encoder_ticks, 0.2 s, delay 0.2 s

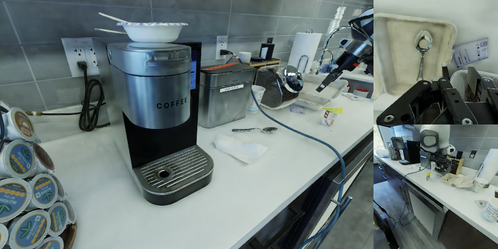R joints -32 32 2 -90 23 138 -58, 684 -351 113, 40 9 -91, -19 98 1, 32. Camera 347 617 367, 73 -48 -49, -55 -84 1
1682,2410,2068,1023,2315,3615,1393,32

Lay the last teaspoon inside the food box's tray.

1664,2315,2120,889,2364,3638,1280,31
